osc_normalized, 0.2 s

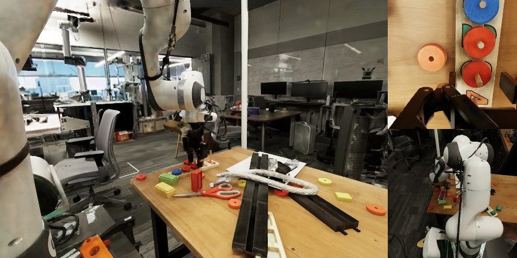R 516 254 31, -1 0 -100, 7 100 0, 55. Camera 76 -304 319, 60 77 -21, 78 -62 -3

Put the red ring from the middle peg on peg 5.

[-0.006, -0.005, -0.008, 0.000, 0.000, 0.000, -0.34]
